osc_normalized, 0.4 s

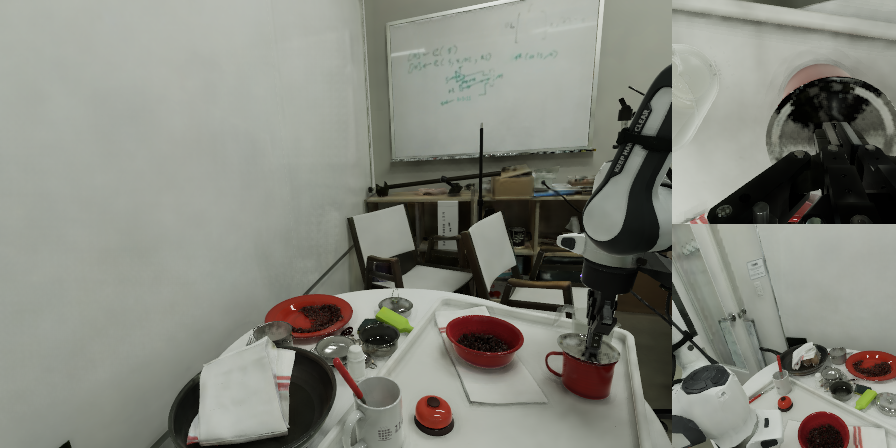R 357 -185 106, 7 1 -100, -14 99 0, 3. Camera 388 575 527, 57 -79 -24, -82 -57 -8

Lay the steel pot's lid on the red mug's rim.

[0.000, 0.000, 0.000, 0.000, 0.000, 0.000, 0.99]
